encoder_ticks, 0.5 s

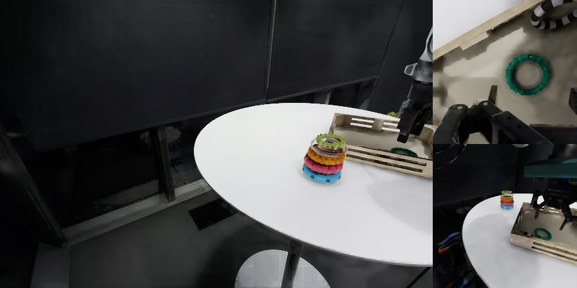R joints -6 9 -17 -132 0 140 -22, 480 -209 61, -2 -1 -100, 1 100 -1, 81. Camera 284 561 360, 77 -43 -47, -51 -86 -4
1976,2147,1856,543,2053,3638,1794,81

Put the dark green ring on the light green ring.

1969,2144,1857,533,2069,3646,1773,81
